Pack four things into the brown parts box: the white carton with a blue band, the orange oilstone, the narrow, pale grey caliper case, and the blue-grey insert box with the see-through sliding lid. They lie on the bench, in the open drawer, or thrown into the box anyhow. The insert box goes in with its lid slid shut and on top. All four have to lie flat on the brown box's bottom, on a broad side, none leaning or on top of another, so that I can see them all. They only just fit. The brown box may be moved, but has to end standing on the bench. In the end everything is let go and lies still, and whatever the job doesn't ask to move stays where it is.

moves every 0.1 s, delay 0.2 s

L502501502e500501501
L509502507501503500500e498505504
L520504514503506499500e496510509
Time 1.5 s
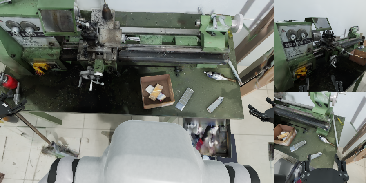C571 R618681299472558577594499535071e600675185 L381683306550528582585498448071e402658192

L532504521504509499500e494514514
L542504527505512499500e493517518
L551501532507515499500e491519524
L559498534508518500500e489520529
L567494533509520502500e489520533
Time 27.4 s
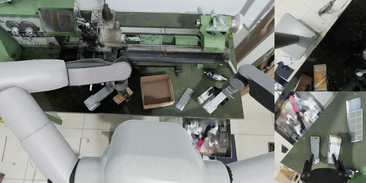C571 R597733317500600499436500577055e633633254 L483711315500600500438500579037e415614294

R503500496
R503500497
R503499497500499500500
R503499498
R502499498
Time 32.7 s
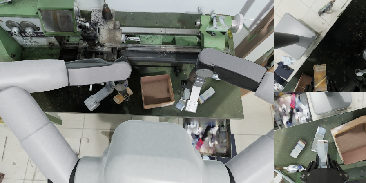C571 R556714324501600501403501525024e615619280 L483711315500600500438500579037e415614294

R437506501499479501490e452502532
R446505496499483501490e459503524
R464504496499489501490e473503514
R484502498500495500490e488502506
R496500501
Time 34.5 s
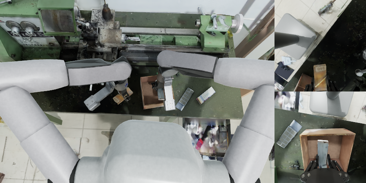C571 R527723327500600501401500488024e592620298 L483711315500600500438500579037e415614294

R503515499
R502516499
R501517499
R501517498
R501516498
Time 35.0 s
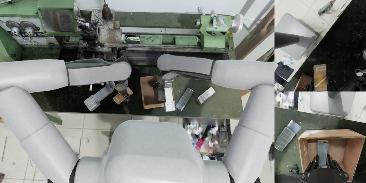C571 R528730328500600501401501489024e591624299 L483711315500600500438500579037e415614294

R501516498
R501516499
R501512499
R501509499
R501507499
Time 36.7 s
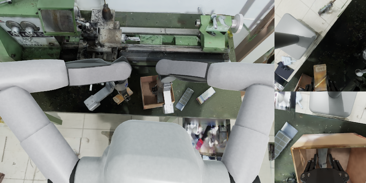C571 R528738327501600500401501489033e589628301 L483711315500600500438500579037e415614294

R484501499
R484500499
R485500500
R491500501
R496500500
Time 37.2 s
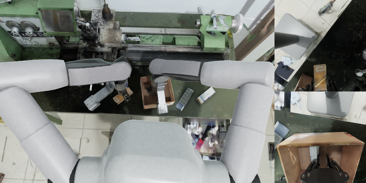C571 R521737326501600499401501489018e584629303 L483711315500600500438500579037e415614294

hold
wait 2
R499506501
R499512501
R500510500
R503505499
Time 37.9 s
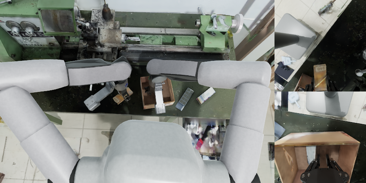C571 R519739327500600500401500489018e583629303 L483711315500600500438500579037e415614294

R505501501
R510500502500500500527
R514499502500500500527
R512499502500500500518
R512499502
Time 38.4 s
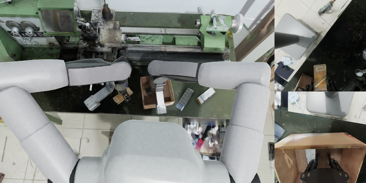C571 R522740327500600500401500489034e584631303 L483711315500600500438500579037e415614294

R514499502
R513499502
R509499501
R506500501
R501488500
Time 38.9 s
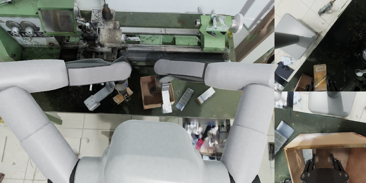C571 R527740327500600500401500489044e588629301 L483711315500600500438500579037e415614294

R497476499
R495466501501500500510
R497463502501500500510
R497462503501500500507
R498462503
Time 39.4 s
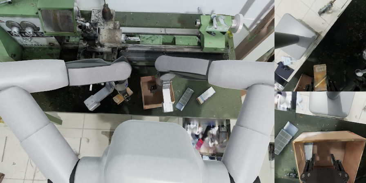C571 R527731327501600499401501490050e589624300 L483711315500600500438500579037e415614294

R498469502
R499477502
R500488501e499486496
R501495502e498490497
R502499501
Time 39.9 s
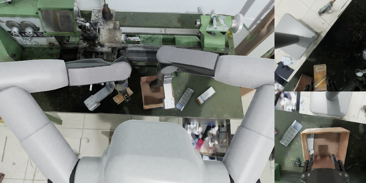C571 R526717327500600499401500490054e591617298 L483711315500600500438500579037e415614294

hold
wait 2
R506500499500503500500
R512500499500506500500
R516500499500508500500
R516500499500508500500
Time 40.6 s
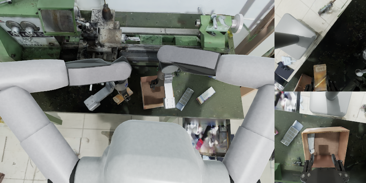C571 R527716327501600500400501492054e591614297 L483711315500600500438500579037e415614294

R513500499500506500500e507492493
R514500500500506500500e507491493
R516499500501507500500
R516499499501508500500
R515499499500509500500
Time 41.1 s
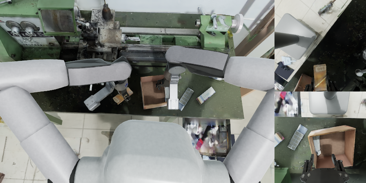C571 R534716326500600500400500504054e596612293 L483711315500600500438500579037e415614294

R512500500500507500500
R513500499500506500500
R515500498500507500500
R516500498500508500500
R516501498500508500500
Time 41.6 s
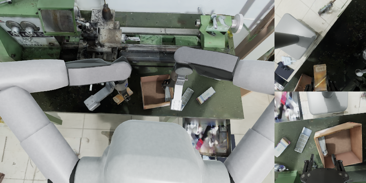C571 R541716325500600500401500517054e601612290 L483711315500600500438500579037e415614294

R512501499500507500500
R512501498500507500500
R514502498500507500500
R516502497500508500500
R516502497500509500500e515509491
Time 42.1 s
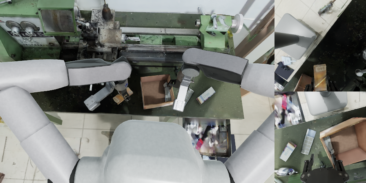C571 R547717324500600500404500530054e606612286 L483711315500600500438500579037e415614294

R512502498500506500500e512509494
R509505498499506500500
R510508497500507500500
R512510497500507500500
R511510496499507500500
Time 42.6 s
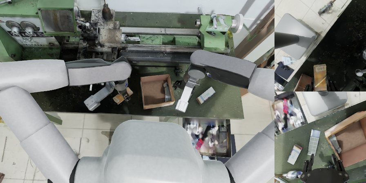C571 R553718323500600500409500541054e612615283 L483711315500600500438500579037e415614294

R510509497499507500500e510512495
R507506497500504500500e509512495
R504507497500503501500
R503507498500503500500
R504508499500503500500
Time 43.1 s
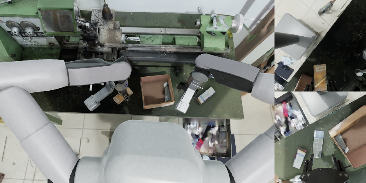C571 R558722322500600500413500550054e615618281 L483711315500600500438500579037e415614294

R504508498500503500500
R504508498500503500500
R504507498499502500500
R504507498499502500500e505510498
R503506499e505510498
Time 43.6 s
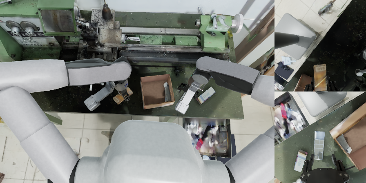C571 R559725321500600500416500554054e616620280 L483711315500600500438500579037e415614294

R502505499500503500500
R502504500
R502503500
R502504500500501500500
R502504500
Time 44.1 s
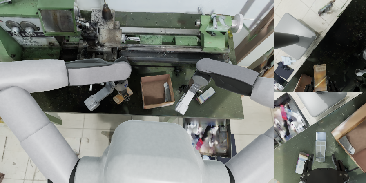C571 R560728321501600500418501557054e617623280 L483711315500600500438500579037e415614294

R503504500500502500500
R503503500
R503504500
R503504500500502500500e504507498
R503504500e504507498
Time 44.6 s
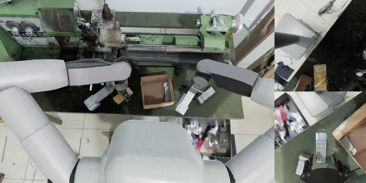C571 R561729320500600500418500558054e618624280 L483711315500600500438500579037e415614294

R502503500
R502503501500502500500
R502503501
R502502501
hold
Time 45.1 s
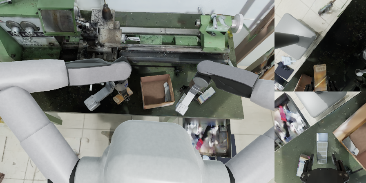C571 R562731320500600499420501560054e619626279 L483711315500600500438500579037e415614294

hold
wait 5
R501506501500500500460
R502511503500500500460
R502513502500499500468
R502513502500499500488
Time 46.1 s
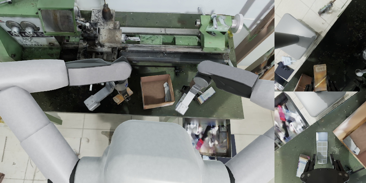C571 R562732321500600500420500560033e619626279 L483711315500600500438500579037e415614294

R502514501
R502513502
R501514500e500512502
R501515499e500514502
R499510497
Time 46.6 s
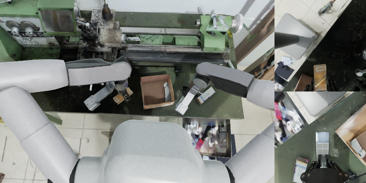C571 R563739322500600500420500560011e618629281 L483711315500600500438500579037e415614294

R498504497
R496503492
R493503487
R493503487
R493503486
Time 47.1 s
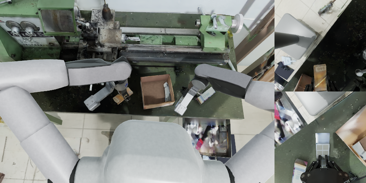C571 R563741322500600501420500560011e618632281 L483711315500600500438500579037e415614294

R493502485
R494502487
R494503488
R494502487
R493502487
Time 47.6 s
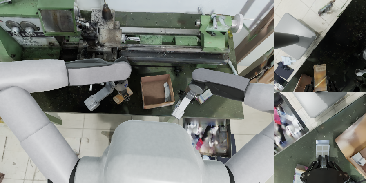C571 R560741318500600501420499560011e618632281 L483711315500600500438500579037e415614294

R495502490
R497502492
R498495494499499500514
R499487495499499500514
R504483504499500500540
